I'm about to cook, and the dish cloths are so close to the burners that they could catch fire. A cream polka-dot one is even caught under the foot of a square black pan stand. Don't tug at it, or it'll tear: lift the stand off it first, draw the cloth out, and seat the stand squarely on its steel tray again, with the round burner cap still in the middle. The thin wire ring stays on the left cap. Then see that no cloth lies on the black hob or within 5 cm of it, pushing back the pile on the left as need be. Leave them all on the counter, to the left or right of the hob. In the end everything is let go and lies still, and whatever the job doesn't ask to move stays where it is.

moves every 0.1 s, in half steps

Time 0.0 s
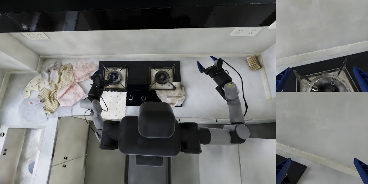C573 R603742387465526590593501536102e620717257 L420744368525526593596502474102e417769256

R492506481489502498460 L527510503494504503460
R483512462480504493460 L552522505491510506460
R477516453476502490463 L566524506489514506460e477490506
R477520451474502491482 L564526506487512506466e469486508
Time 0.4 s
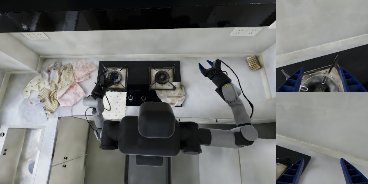C573 R600743381468538587594503533056e622703253 L429748369530533590595503468051e415768258

R479520451474502491493 L566526504487514508478
R477520451474500491500 L567524502489514508491
R479520451474502491500 L567520500489512508500
R479520451476502490500 L569518499489512506500e476484525
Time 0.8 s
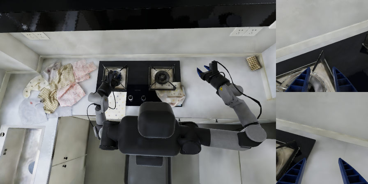C573 R596747371473555579595504530053e621688251 L443753369535542584591504459036e413767263

R477518451476502490500 L569516497491512506500e466480525
R479516451476502492500 L568518493489512508500
R477510455476502492500 L569516489489514508500
R479510455476504492500 L569512489491514506500e479480539
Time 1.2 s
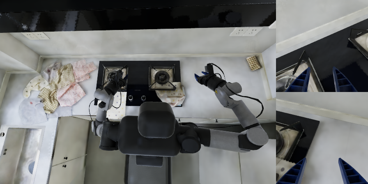C573 R592750361478570568596503527053e621686250 L456757368540550577587505451036e410764269

R478508457478502492500 L566512486489512506500e472474538
R476510456479502494500 L566512484489512508500
R477510455477502494500 L567510479491512508500
R476510458476502492500 L567510477491512506500e488476545
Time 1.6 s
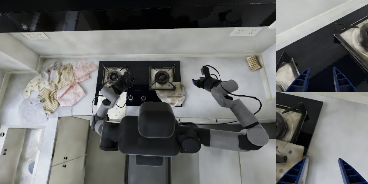C573 R588753352483581557597503524053e620684251 L468759365543557570584505445036e408761276

R476508458478502492500 L566508473491512506500e482468548
R476510458478502492500 L562508472491512508500
R478510457476502492500 L561508468491512508500
R477510455476502492500 L561506464491512506500e502470553
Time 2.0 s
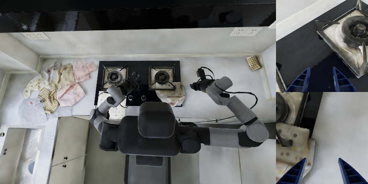C573 R584756342490591540598502520053e619681256 L482761358546564561579503438036e408756287

R478510457479502494500 L560504460489512506500e482448558
R476510456477502494500 L554506460489514508500
R485504474487500494500 L532502476495510505500
R488504480489500496500 L526504477497508505500e492464532
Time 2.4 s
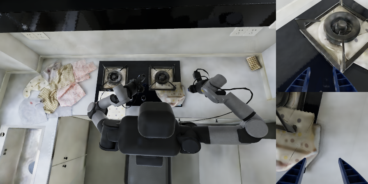C573 R580758334494596528598501519053e618678261 L491762351548569554574502433036e407748296

R489506474485502497500 L527506473493506505500e491454538
R487506474485502495500 L531502470495508505500
R494504487493502497500 L517500485498504502500
R497502496 L516502485496504503500e494468521
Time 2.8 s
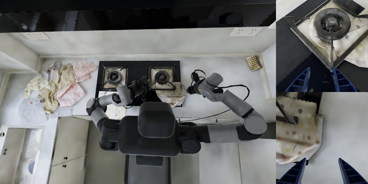C573 R578758331496598521598500518053e616676265 L496763346548572550572501430036e407743301

L516502485496504503500e491458526
L514502487499504504500
L512502488496504503500
L512502490e495468517
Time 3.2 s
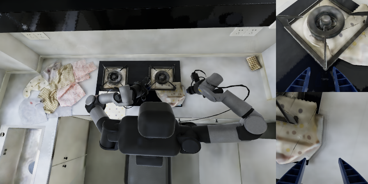C573 R578759330496598521598500517053e616676264 L499763344548574547570500428036e407737305

L509502492e489458518
L505502493498502502500
L510500490498504502500
L509500492
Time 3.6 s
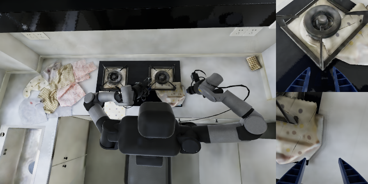C573 R578759330496598521598500517053e616676264 L500763342548575546569500427036e406732308

L503502495e494470509
Le489470508
hold
hold
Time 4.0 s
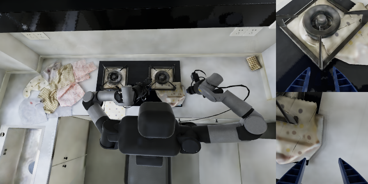C573 R578759330496598521598500517053e616676265 L500764342548575546569500427036e406729309

hold
R498520502498500498489 L503526504491502504500
R499542504498500498489 L504550509483502509500
R500554500496498499494 L505562515479502510500e515482517
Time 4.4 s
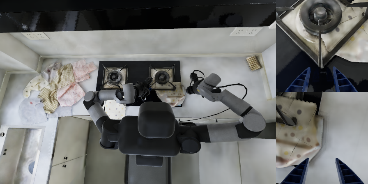C573 R578764332496598521598500518043e616675267 L501770343545580539568497426036e407730309

R500556498 L507560515479502510500e516476521
R500552500496500499500 L506554519489500508500
R502544500 L513542516
R502534502 L512536510
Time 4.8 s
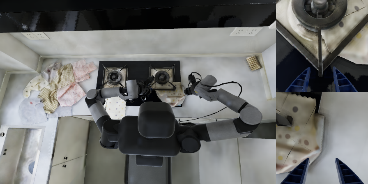C573 R578773332497598519598500518043e614675271 L503780346542584533567495426036e410729312

R502520500 L505522507e503486508
R502516500 L507518505e504480509
R502516502498500500500 L504516511
R502518500 L506516509
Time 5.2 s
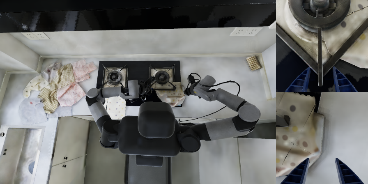C573 R578776332496598519598500518043e614675273 L504784347542585533567495426036e411728313

R502516500 L507512507
R502514500 L505512505
R502512500 L505514505
R500512500498500498500 L505514505e505492507
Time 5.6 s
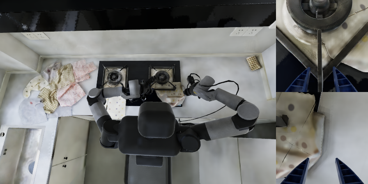C573 R578779332496598518598500518043e613675275 L506786348543584532567494426036e413729313

R500512500 L505512505e505490507
R502506502 L501506506
R502502500 L499502504
R502502500
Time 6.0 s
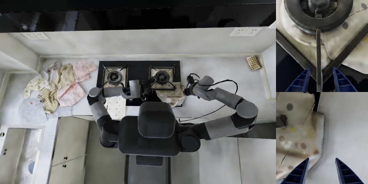C573 R578780332497598517598500518043e613675276 L506787348542585532567495426036e413728314

hold
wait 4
R500512500 L498500502500500500463
R498522500 L498500502500500500464
R500528498 L500500500500500500478
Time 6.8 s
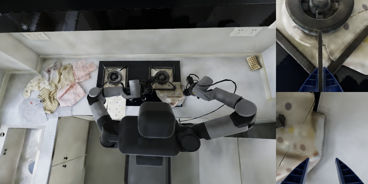C573 R577783333497598518598500518043e612675278 L506787349542584533567495426006e413727314

R500530498 L502500498500500500495
R502530498 L500478502486500501495
R502528498 L501458508474500503495
R502518498 L501464508480500502495
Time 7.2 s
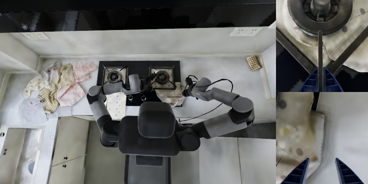C573 R577788333497598518598500518043e611676281 L506783350542587525567489427006e414724316

R500514498 L503472508484500501495
R500514500 L502472510484500499495
R500514500 L504474509484498499495e513468514
R502510498 L503480506488498500495e510468512
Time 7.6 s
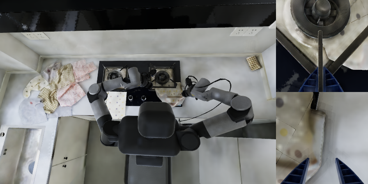C573 R577790333497598517598500518043e610676283 L506777352541590514568480429006e417718319

R502508498 L501484504490500502495
R500506500 L500490502
R500508500 L502496500
R500510500 L504498497
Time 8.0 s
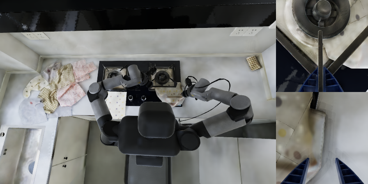C573 R577792333497598517598500518043e610676283 L506776352541591512568479430006e418716319

R502514498 L504498497e498484502
R500514500 Le496482501
R500510498
R502506498
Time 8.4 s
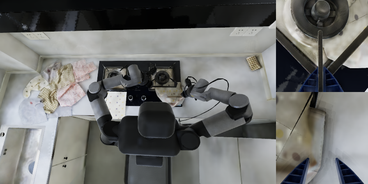C573 R577794333497598518598500518043e609677285 L506776352541591511568478430005e418714320

hold
hold
hold
hold
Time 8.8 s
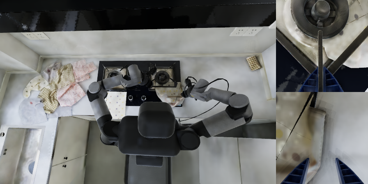C573 R578794333497598517598500518043e609677285 L506776352541591511568478430005e418714320

hold
hold
hold
hold
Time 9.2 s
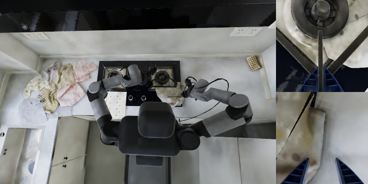C573 R578794332497598517598500518043e609677285 L506776352541591511568478430005e418714320

hold
hold
R498500500500500500460
R498500500500500500460
R500498500500502500471
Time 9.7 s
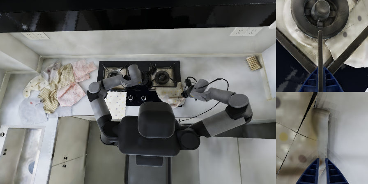C573 R577794332497598517598500518005e609677285 L506776352541591511568478430005e418714320

R500498500500502500491
hold
hold
hold
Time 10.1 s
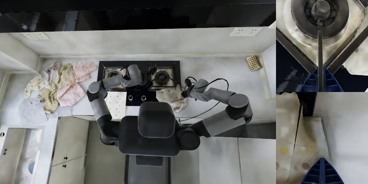C573 R577794332497598517598500518000e609677285 L506776352541591511568478430006e418714320

hold
hold
R526496489
R553494476
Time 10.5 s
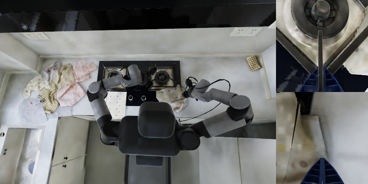C573 R581794331497598517598500518000e611677282 L506776352541591511568478430006e418714320

R567494467
R564492470
R565492476
R570494481
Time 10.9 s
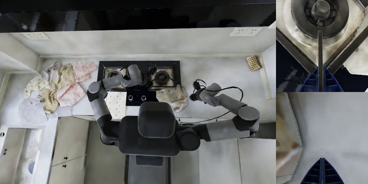C573 R594792325497599517598500519000e617679269 L506776352541591511568478430006e418714320

R573496488
R574498492502502502500
R575498498
R577500498504504499500
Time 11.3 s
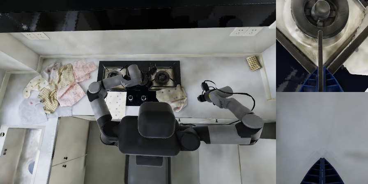C573 R608792324496598518598500519000e619682260 L506776352541591511568478430006e418714320

R576502502
R575502500
R578504502504502499500
R578504504
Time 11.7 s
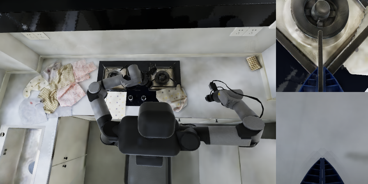C573 R622792324496598521598500519000e619682259 L506776352541591511568478430006e418714320

R578506502
R578506506502502500500
R578508506504504499500
R582510505
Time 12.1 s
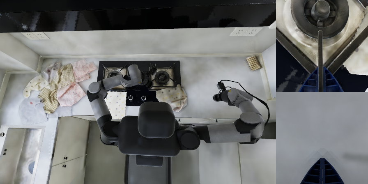C573 R636793326494597523598502517000e619682264 L506776352541591511568478430006e418714320

R574510505
R565508502501502496500
R551508501
R532506498
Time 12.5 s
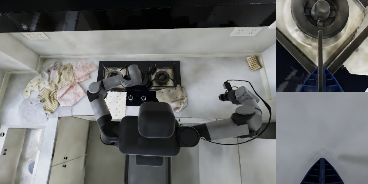C573 R647794327496597525599500516000e618683271 L506776352541591511568478430006e418714320

R525504502
R523502504
R525502503
R520504500502500500500
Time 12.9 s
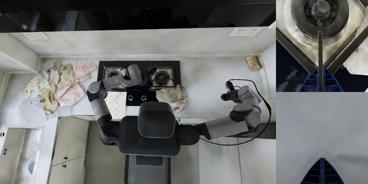C573 R651795328496597525599500516000e617685274 L506776352541591511568478430006e418714320

R518504501
R518504499
R517502503
R517502503
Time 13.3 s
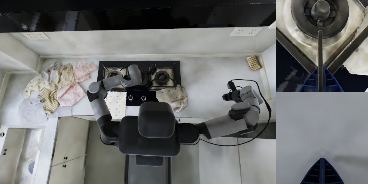C573 R654795328495597526599500516000e617687275 L506776352541591511568478430006e418714320

R511502502
R506502499
hold
hold
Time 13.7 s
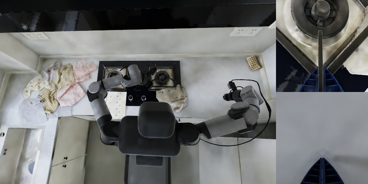C573 R655795328496597525599500516000e617687275 L506776352541591511568478430006e418714320

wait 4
R464476492499506504540
R428454485496510509540
R411454494500506510532
R415464504502504510512
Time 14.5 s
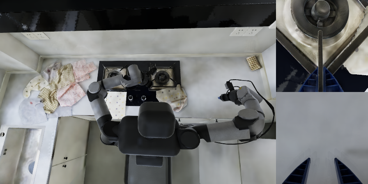C573 R644789324494597522599504510040e618682265 L506776352541591511568478430006e418714320

R423472500500504510500
R425482500499504508500
R422490498499506508500
R424496496499504508500
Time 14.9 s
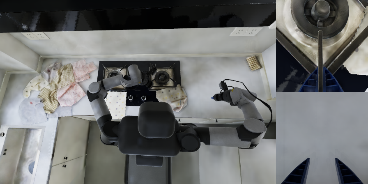C573 R629786323490597520599510505041e620684255 L506776352541591511568478430006e418714320

R426498493499504506500
R423498492499504506500
R423498492499504508500
R425500492498504509500
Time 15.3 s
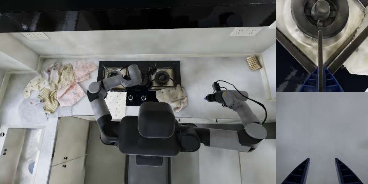C573 R615786321486597520599514500041e620685251 L506776352541591511568478430006e418714320

R425500492497504507500
R429500491497504507500
R427498491497504507500
R427500491497504507500
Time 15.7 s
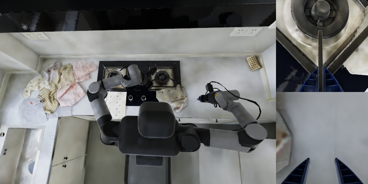C573 R600786319482597518598519495041e620685251 L506776352541591511568478430006e418714320

R425500492499504506500
R427502491497504507500
R427502491497504507500
R435504492497504505500
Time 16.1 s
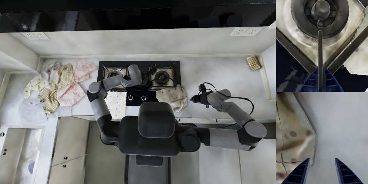C573 R586786318479596517597523490041e620684254 L506776352541591511568478430006e418714320

R456502492
R475516498
R482528503
R486530499
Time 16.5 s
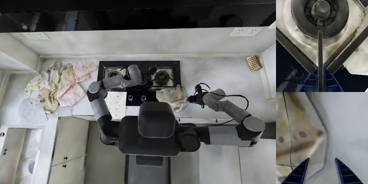C573 R581790318478596517597524490041e619682259 L506776352541591511568478430006e418714320

R489526498
R493520497
R495518497
R496516499
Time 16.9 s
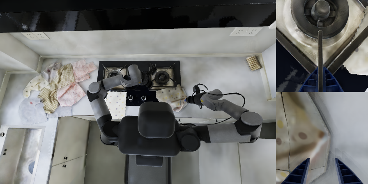C573 R579793318478596517597524491041e618681263 L506776352541591511568478430006e418714320

R496514501
R496514501
R496512501
R498508498
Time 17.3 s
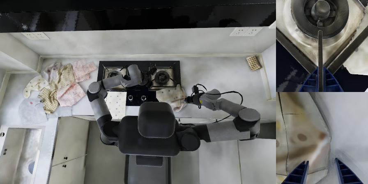C573 R578796319478596516597524491041e617680267 L506776352541591511568478430006e418714320

hold
hold
hold
hold
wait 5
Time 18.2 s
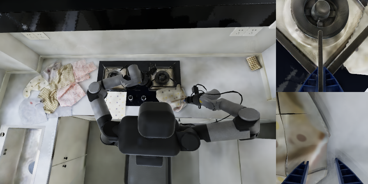C573 R578796318478596516597524490041e617680268 L506776352541591511568478430006e418714320

R504502499500500502460
R506502499500500502460
R506502499500502500472
R502500502500502500492
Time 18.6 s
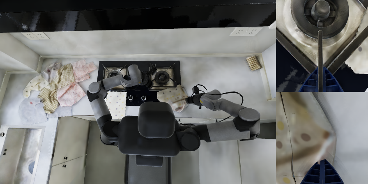C573 R579797318478596516597524490000e618680267 L506776352541591511568478430006e418714320

R504486501
R508474501
R503478506
R497490507
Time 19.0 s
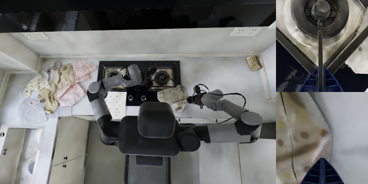C573 R580794318478596516597524489000e618681263 L506776352541591511568478430006e418714320

R496496503
R496496503
R496496503
R496496503
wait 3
R508500501499498494540
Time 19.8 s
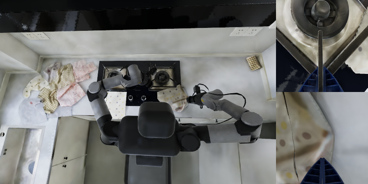C573 R580793318478596516597523490005e618681264 L506776352541591511568478430006e418714320

R516502501498496488540
R513506502499496486538
R506512501499498486518
R499514496499498492506
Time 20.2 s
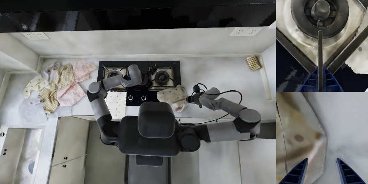C573 R582795319487598516599515491047e617680267 L506776352541591511568478430006e418714320

R499516496
R517512495499500494500
R538506497498500490500
R542504498498502490500
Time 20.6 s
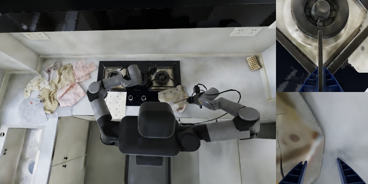C573 R586796318491599514599510492047e617679268 L506776352541591511568478430006e418714320

R539502501500502490500
R531502500500500490500
R524502500499500492500
R520502500
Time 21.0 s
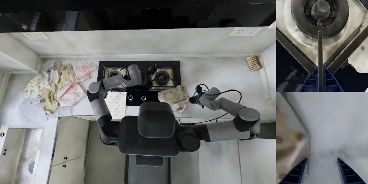C573 R592797318496599514600505492047e617679268 L506776352541591511568478430006e418714320

R518502501499502494500
R518502499501502494500
R516502499
R516502497499500496500
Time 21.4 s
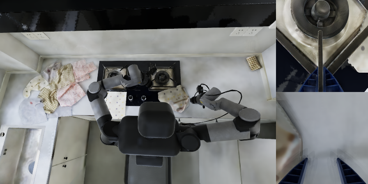C573 R595797318500599514600501492047e617680267 L506776352541591511568478430006e418714320

R514500499
R506500501
hold
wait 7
R484488499505496505509
